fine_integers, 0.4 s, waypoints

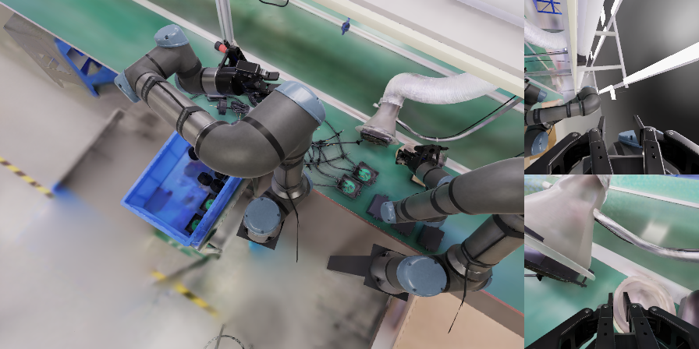R 482 -192 218, 66 28 -70, 39 -92 0, 18. L 295 326 675, 3 -93 37, -9 36 93, 44. Camera -112 215 1239, 28 11 -96, 35 -94 0
48166,-19197,21784,-27051,-5564,-11401,1790,29495,32635,67534,11943,-221,964,4398

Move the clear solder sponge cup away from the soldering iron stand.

46009,-18612,29463,-25615,-6412,-12674,42,29502,32613,67547,11944,-219,965,4391
